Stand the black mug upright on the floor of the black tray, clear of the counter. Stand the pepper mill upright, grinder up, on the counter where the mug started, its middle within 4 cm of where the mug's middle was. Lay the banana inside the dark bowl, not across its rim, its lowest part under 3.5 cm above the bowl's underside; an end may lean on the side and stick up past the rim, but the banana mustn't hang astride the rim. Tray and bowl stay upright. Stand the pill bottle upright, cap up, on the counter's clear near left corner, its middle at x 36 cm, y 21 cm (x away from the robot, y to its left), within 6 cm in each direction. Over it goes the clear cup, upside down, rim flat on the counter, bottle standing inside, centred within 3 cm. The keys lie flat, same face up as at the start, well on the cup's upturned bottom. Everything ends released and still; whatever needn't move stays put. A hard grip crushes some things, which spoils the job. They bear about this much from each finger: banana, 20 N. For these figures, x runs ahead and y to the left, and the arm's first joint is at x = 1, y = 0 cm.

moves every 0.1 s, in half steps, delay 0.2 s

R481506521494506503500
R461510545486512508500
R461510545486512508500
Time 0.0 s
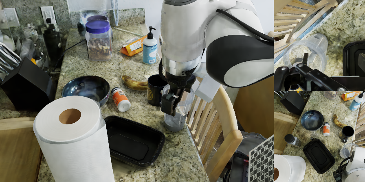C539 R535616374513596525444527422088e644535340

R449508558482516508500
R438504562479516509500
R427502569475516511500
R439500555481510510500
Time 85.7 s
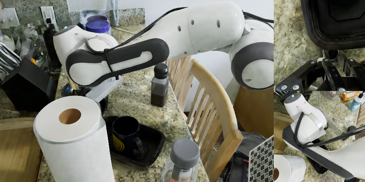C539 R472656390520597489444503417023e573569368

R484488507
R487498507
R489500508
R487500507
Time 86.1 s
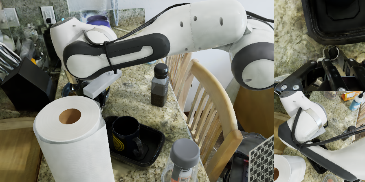C539 R471651390520597490444502417023e573569368

R483496506
R480488507
R481480505502502505490
R484476505502502505490
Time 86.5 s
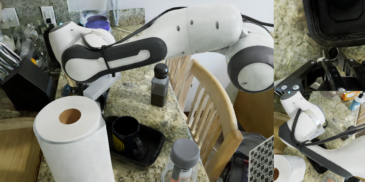C539 R472654391523597490445504417023e571571369

R490480501
R496488500
hold
R504502497
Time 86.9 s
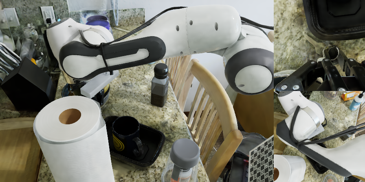C539 R469651392521597490444504417023e570573369

R504502497
R504502497
R504502497
R504502497
R504502497
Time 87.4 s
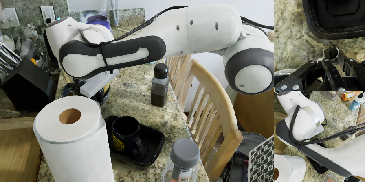C539 R469651392521597490444504417023e570573369

R504502497
hold
hold
hold
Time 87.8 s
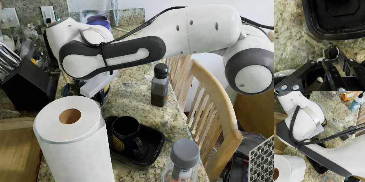C539 R469651391521597490444504417023e570573369

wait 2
R490466501501498503490
R480436503502494501490
R486400492500488500490
R493380484501484498490
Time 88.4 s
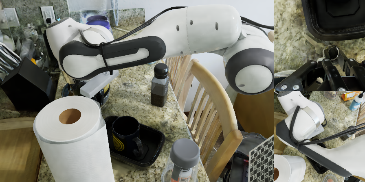C539 R469650391521597490444504417023e570573369

R519388467501478498490
R544404451502472497490
R565434445502472497490
R582452443503474495490
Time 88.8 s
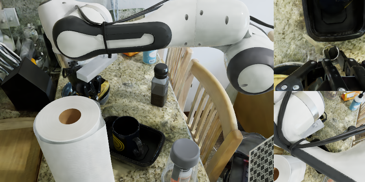C539 R470633387521597491448503414023e571571367

R595468445503476495490
R578482463504480497490
R580490467504480497490
R583496466504480497490
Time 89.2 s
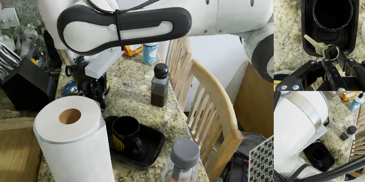C539 R478625378524597493457504410023e579560363

R587496459503478499490
R570496468504482500490
R574496466503482502490
R577498465503480502490
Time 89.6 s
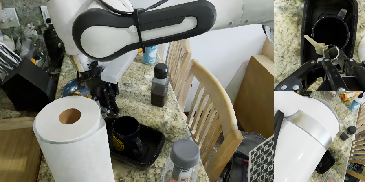C539 R489624371527596496464506407023e589551360

R583498459503478502490
R568498469503482502490
R568496465503480502490
R569496463504478505490
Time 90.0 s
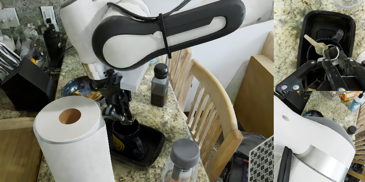C539 R499624364528596499470507405023e598544356

R573496456504474505490
R557494468504478505490
R553482463504474505490
R550472457505468507490
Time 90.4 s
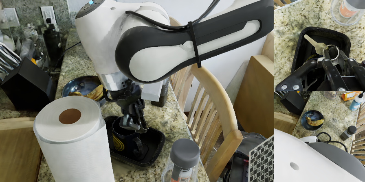C539 R509624357529596502478509403023e608540352

R534476468503472506490
R543456453500474509490
R553438443495474509490
R560440437491478509490
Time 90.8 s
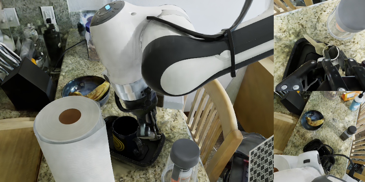C539 R517621349528596508488511401023e617537348

R564446439487482507490
R561460449488486505490
R548472463489490503490
R536490472488490500490
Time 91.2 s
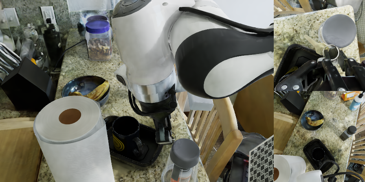C539 R525614340524597509497510401023e627535345

R527502476488490500490
R519508479488492500490
R511508481490492501490
R503504483491492504490
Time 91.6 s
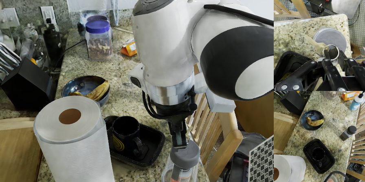C539 R531613337524597507499508400023e634534344

R496504486491492504490
R492506489493494505490
R491508491493494505490
R490508490493494505490
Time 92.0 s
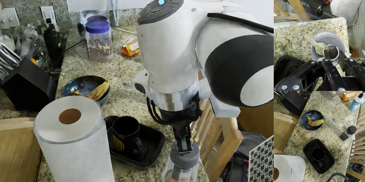C539 R534616336524597507500507400023e635534344

R490502490493494505490
R490494490493494505490
R490492490491494504490
R490492490491494504490
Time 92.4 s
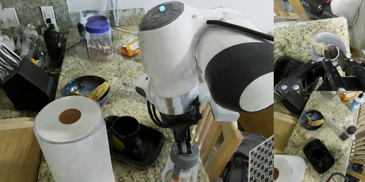C539 R534618336524597507500507400023e635534344

R490492490491494504490
R491492492494496503490
R493494496
R496494500
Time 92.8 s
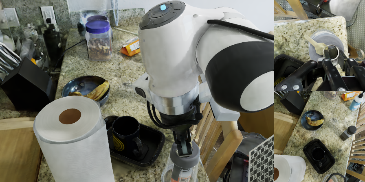C539 R533618334523597505502505400023e636534344

R497496501
hold
hold
hold
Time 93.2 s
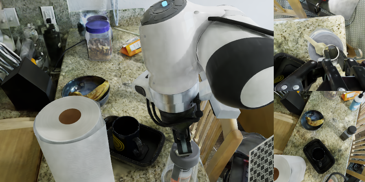C539 R533617334522597504503503400023e636534344

hold
hold
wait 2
R497498501500500500527
R497498501500500500527
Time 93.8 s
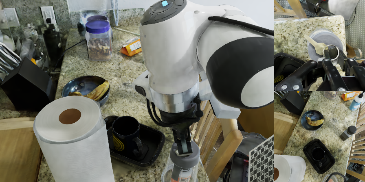C539 R533617334522597504503503400023e636534344

R497496501500500500527
R498496499500500500519
R498490499501500498510
R496482500
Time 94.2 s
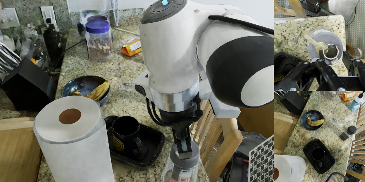C539 R533617334522598504503503400045e636534344

R494464499
R492448498
R489430499500500496538
R485420498500500496538
